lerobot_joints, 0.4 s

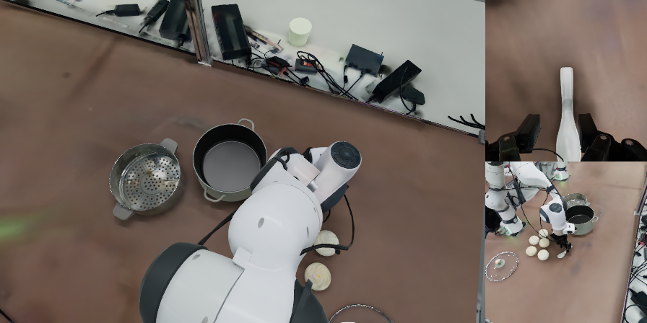R joints 23 26 -31 -126 23 145 -93, 544 -85 36, 0 0 -100, 93 -36 0, 45. Camera 253 40 953, 34 13 -93, 34 -94 -1
{"j1.pos": 23.3, "j2.pos": 25.9, "j3.pos": -31.3, "j4.pos": -126.0, "j5.pos": 23.2, "j6.pos": 145.4, "j7.pos": -93.1, "grip.pos": 69}

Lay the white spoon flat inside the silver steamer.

{"j1.pos": 21.5, "j2.pos": 29.7, "j3.pos": -29.4, "j4.pos": -123.4, "j5.pos": 25.2, "j6.pos": 146.3, "j7.pos": -94.2, "grip.pos": 69}
